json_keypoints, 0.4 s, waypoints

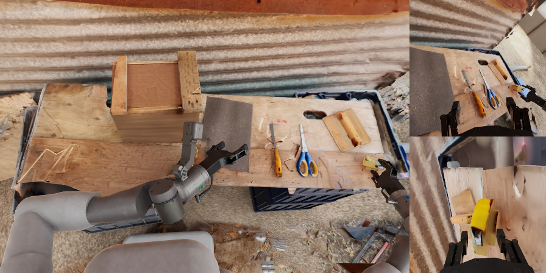R 355 -744 54, 83 -15 -53, -52 9 -85, 45. L 380 -185 208, 63 -71 -31, -37 -63 68, 72. Camera 118 -10 889, 39 -13 -91, -6 -99 12
{"right": {"points": [255.2, -725.5, 117.7, 372.1, -746.7, 81.4, 338.3, -740.8, 26.6]}, "left": {"points": [305.1, -99.6, 245.8, 363.0, -214.3, 239.9, 397.5, -156.4, 176.7]}}

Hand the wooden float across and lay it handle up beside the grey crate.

{"right": {"points": [211.3, -718.0, 124.9, 328.7, -737.3, 89.2, 295.0, -733.2, 34.4]}, "left": {"points": [305.1, -99.6, 245.6, 363.3, -214.2, 239.7, 397.7, -156.2, 176.6]}}
